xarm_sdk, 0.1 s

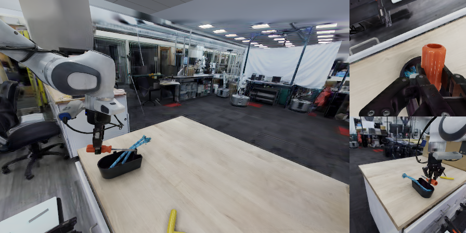R 354 174 131, -16 6 -99, 35 94 0, 27. Camera 266 -346 463, 63 68 -38, 74 -67 5
arm.set_servo_cartesian([353.6, 173.8, 130.8, -179.8, -9.5, 159.4])
arm.set_gripper_position(261)

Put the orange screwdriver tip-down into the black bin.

arm.set_servo_cartesian([354.1, 174.6, 115.0, -179.9, -12.5, 157.5])
arm.set_gripper_position(0)
